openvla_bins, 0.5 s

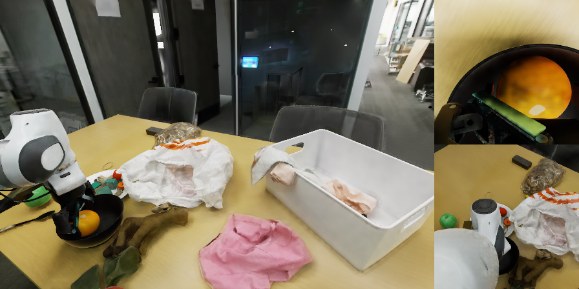R -383 230 622, 6 88 48, -7 -48 88, 88. Camera 510, -5 -88 -47

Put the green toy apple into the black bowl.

101 64 108 128 128 128 254
